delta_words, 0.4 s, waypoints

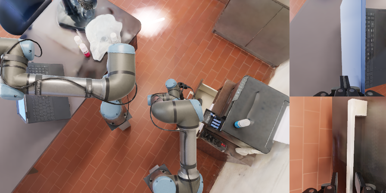R 306 1739 354, 43 87 -24, 76 -50 -42, 30. L -626 971 323, -25 97 -6, 94 26 21, 0. Camera 2105, 0 97 23, 100 0 0

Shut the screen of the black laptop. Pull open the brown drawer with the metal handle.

R right 2 down 4 near 2 cw 1 close 1 L down 2 tipaway 0
